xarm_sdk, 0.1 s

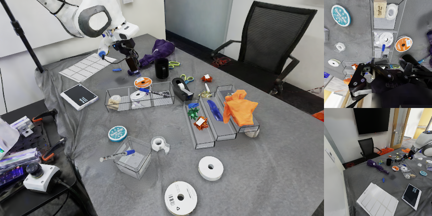R 598 -54 175, 25 -14 -96, 47 88 0, 88. Camera 282 -728 611, 39 63 -67, 82 -58 -6
arm.set_servo_cartesian([598.3, -53.9, 174.6, -179.7, 16.5, 152.2])
arm.set_gripper_position(849)

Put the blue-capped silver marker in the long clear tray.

arm.set_servo_cartesian([592.4, -54.1, 169.7, -179.9, 16.3, 152.4])
arm.set_gripper_position(850)
